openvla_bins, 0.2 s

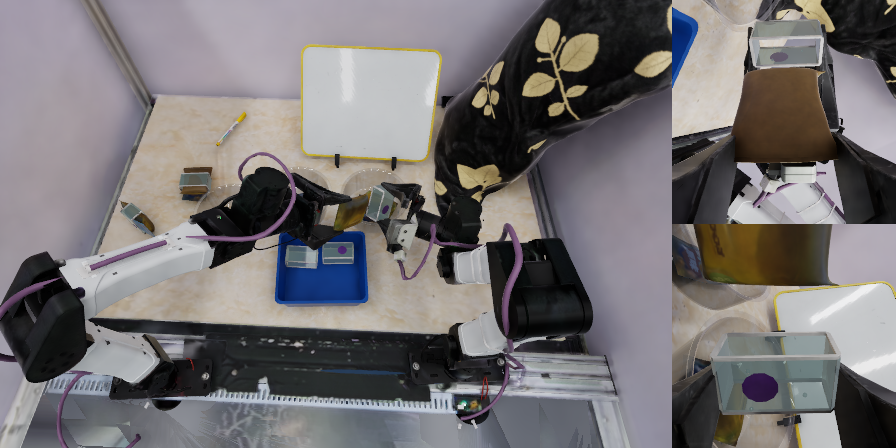R 99 -47 851, -90 -35 27, 20 -86 -47, 74. L 5 -20 761, 69 -21 70, 22 -85 -47, 68. Camera 864, 0 -49 -87

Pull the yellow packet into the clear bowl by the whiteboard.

126 124 131 112 135 142 99 117 123 136 125 114 136 189
